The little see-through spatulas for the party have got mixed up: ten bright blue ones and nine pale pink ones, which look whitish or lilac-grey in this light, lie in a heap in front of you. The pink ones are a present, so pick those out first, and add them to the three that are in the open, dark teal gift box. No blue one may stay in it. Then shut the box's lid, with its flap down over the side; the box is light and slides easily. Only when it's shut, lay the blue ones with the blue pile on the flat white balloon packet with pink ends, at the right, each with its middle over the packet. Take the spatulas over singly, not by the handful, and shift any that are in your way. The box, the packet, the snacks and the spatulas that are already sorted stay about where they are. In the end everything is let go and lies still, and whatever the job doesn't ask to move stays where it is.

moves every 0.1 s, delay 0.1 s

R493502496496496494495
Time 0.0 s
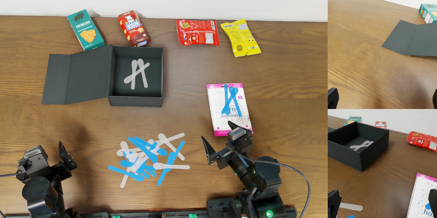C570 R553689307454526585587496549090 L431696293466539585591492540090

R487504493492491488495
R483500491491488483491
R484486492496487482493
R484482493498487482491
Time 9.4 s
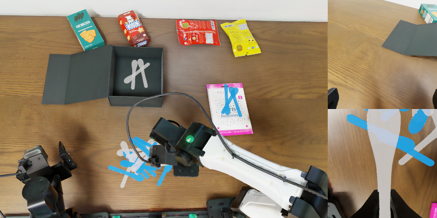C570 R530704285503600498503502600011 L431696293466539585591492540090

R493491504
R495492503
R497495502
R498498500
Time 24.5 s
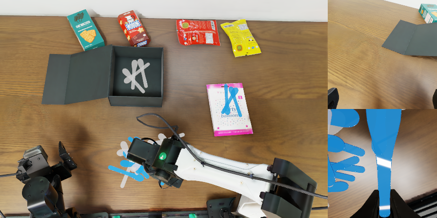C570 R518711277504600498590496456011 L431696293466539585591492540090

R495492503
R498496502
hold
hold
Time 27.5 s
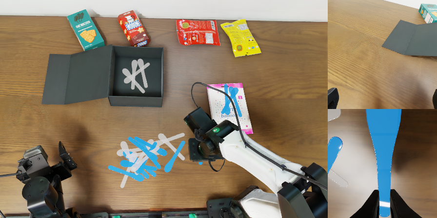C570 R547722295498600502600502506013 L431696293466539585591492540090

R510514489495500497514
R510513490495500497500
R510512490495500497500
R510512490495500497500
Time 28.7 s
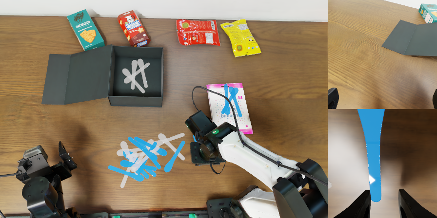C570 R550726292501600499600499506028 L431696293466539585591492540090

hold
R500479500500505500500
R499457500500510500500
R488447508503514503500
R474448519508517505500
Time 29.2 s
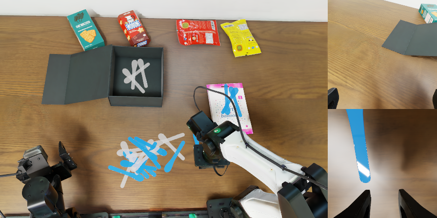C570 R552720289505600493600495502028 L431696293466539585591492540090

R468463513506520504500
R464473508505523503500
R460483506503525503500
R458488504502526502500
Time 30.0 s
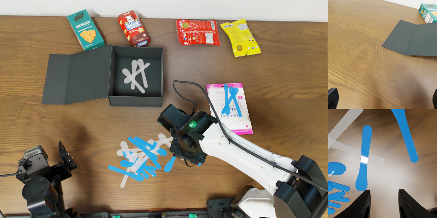C570 R533710292504600497593495463028 L431696293466539585591492540090

R472498503502516503500
R482500501502510503500
R488502500502506503500
R492504498501503503500
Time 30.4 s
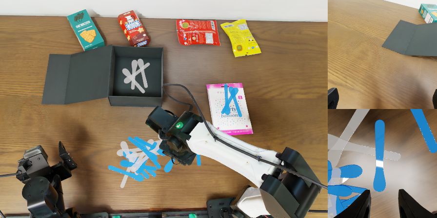C570 R527712293503600498586496450028 L431696293466539585591492540090

R497507495
R500509493
R500508493
R500507493
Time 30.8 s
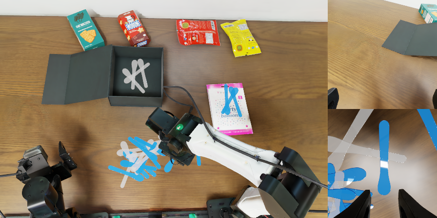C570 R526715293501600500585499448028 L431696293466539585591492540090

R500507493
R499505494
R498502494
R497500495
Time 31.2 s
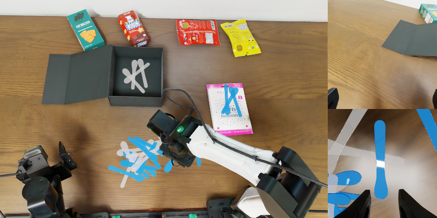C570 R527717293502600499585498448028 L431696293466539585591492540090

R497500495
R497500495
R497500496
R497499496
R497499497
R498499498
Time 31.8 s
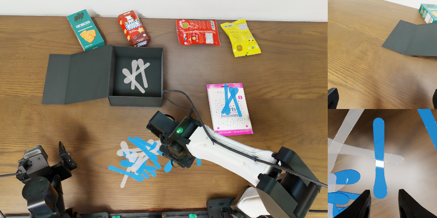C570 R527717292502600499585498448028 L431696293466539585591492540090

R498499499
hold
hold
hold
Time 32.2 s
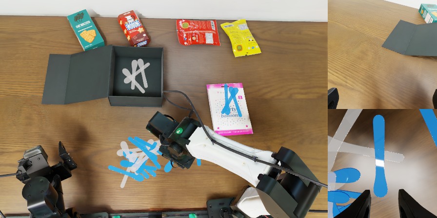C570 R527717291502600499585498448028 L431696293466539585591492540090

R499512500
R498525501
R502533499
R505533496498500497500
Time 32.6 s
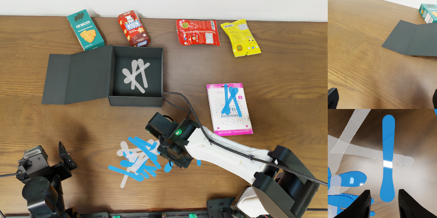C570 R525721293499600500585501448028 L431696293466539585591492540090

R505524496499500497500
R504517497
R504511498
R504507499
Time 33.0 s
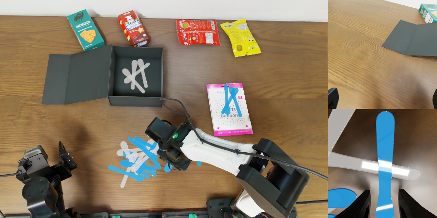C570 R525728292500600500585500448028 L431696293466539585591492540090

R504505499
R503504500
R503504500
R503505500
R503505500499500498472
R503505500499500498472
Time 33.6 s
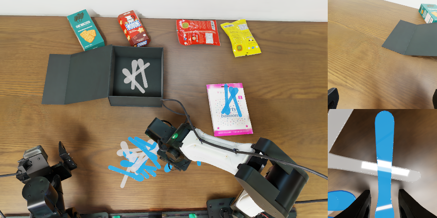C570 R525729292500600500585500448021 L431696293466539585591492540090

R505505499499500498488
R505505499499500498488
R503494499499500498488
R502482501
R500467502
R491453509503500503490
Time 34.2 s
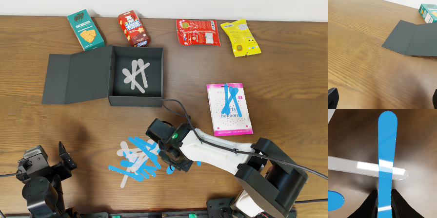C570 R528728289505600495585493448013 L431696293466539585591492540090

R485444514506500507490
R485441513506500507490
R488457511505500506490
R489473511505500506490
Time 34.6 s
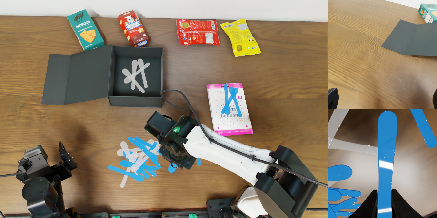C570 R528715290506600495585493448013 L431696293466539585591492540090

R492484508504500505490
R493486507504500504490
R493486507504500504490
R493486507504500504490
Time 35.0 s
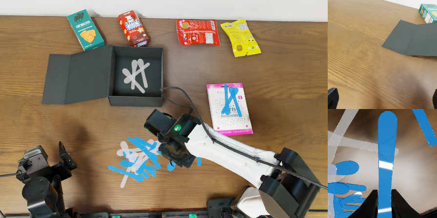C570 R527713291504600496585494448013 L431696293466539585591492540090

R494487507503500503490
R496491505502500502490
R499496503
hold
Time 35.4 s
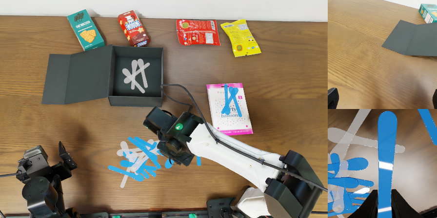C570 R525709292501600499585498448013 L431696293466539585591492540090

hold
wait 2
R512503507500493500490
R524506513500486500490
R534509516500480500490
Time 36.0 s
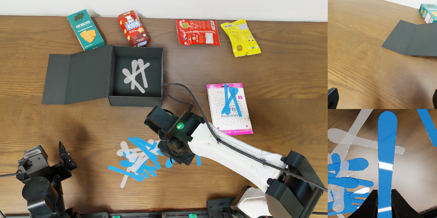C570 R526709294500600499586499450013 L431696293466539585591492540090

R540515513499475498490
R542517511498473497490
R542518511498471497490
R540518511498470498490
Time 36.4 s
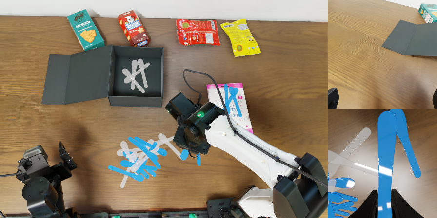C570 R537710300500600500594500466013 L431696293466539585591492540090

R539519510498469498490
R527516503498476498490
R522519499498478498490
R520522499498480499490
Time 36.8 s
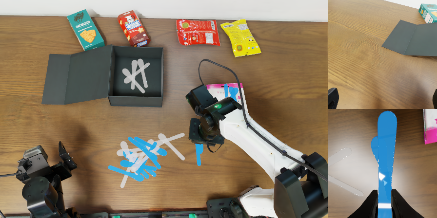C570 R547713306500600501599501489013 L431696293466539585591492540090

R521523498497483498490
R516523495496486498490
R511524492495489498490
R509526490494492498490
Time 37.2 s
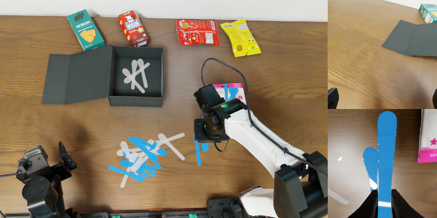C570 R551717308499600504600501504013 L431696293466539585591492540090

R509525489494494498490
R509523489494495498490
R509522488494495498490
R508521488494496498490
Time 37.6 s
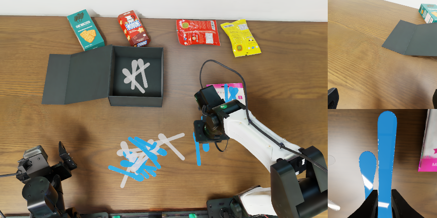C570 R552720309499600503600501510013 L431696293466539585591492540090

R507520488494498498490
R507519488494499498490
R507517488495499498516
R507516487495500498516
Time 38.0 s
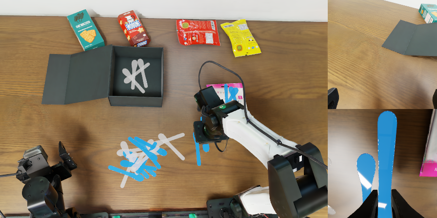C570 R552722309499600503599501512014 L431696293466539585591492540090

R507515488495500498512
R506514488495500498500
R506514488495500498500
R506514488495500498500
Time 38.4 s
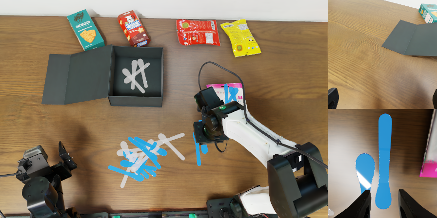C570 R552723309499600503599500512028 L431696293466539585591492540090

R505511490495500499500
R503506495
R501502498
hold
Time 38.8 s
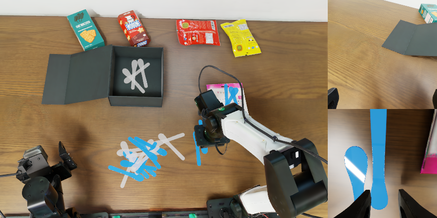C570 R554726306501600499599499512028 L431696293466539585591492540090

hold
hold
R498477499500495501500
R497454499500489500500
R486444507503484502500
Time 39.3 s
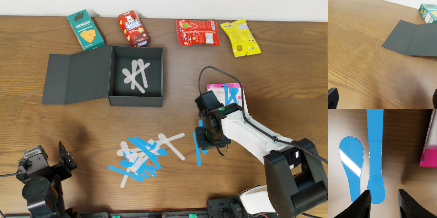C570 R555724303503600493599498515028 L431696293466539585591492540090

R473445520509481505500
R463462513507478505500
R458474506505476504500
R453482504505476503500
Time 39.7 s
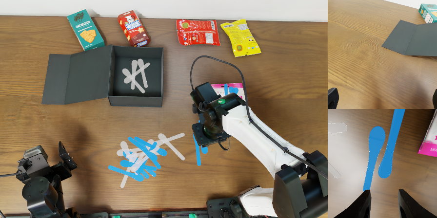C570 R549711304503600496594499533028 L431696293466539585591492540090

R452488502503477502500
R453492501502477502500
R454492501502477502500
R466492502502484502500
